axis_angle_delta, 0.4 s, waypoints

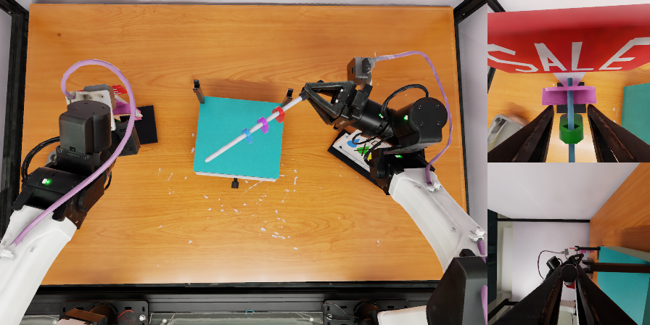R 474 -134 215, 41 91 0, -1 0 -100, 15. L 430 246 138, 59 10 -80, 14 -99 -2, 46. Camera 298 -3 755, 8 -2 -100, 0 -100 2

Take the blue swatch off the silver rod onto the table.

right position: 0.0 0.0 0.0; gripper: 0.0
left position: -5.4 -4.1 9.8; rotation: 0.03 0.22 -0.97 11.0; gripper: 4.6
